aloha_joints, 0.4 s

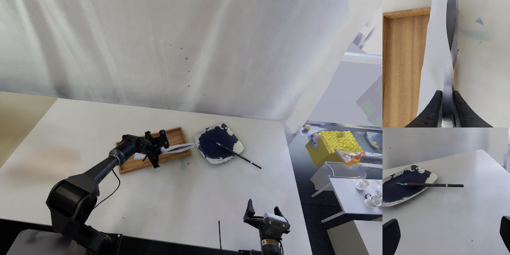R joints -12 -1 2 2 19 7, 179 -306 155, 96 -6 -28, -10 -98 -15, 100. L joints -22 92 -67 -12 40 56, 375 145 158, 41 -23 -88, -86 -41 -30, 8. Camera -81 -26 922, 63 4 -78, 10 -99 3
[-0.376, 1.602, -1.172, -0.208, 0.694, 0.981, 0.08, -0.205, -0.017, 0.036, 0.034, 0.332, 0.121, 1.00]

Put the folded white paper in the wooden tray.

[-0.209, 1.692, -1.264, -0.326, 0.740, 1.223, 0.00, -0.205, -0.017, 0.036, 0.034, 0.332, 0.121, 1.00]
